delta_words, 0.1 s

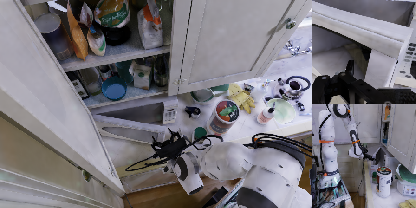R 22 1119 406, -42 33 84, 89 0 45, 84. Camera 1314, 0 89 45, 100 0 0

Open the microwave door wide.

R left 34 up 12 near 33 ccw 7 tipleft 1 close 1
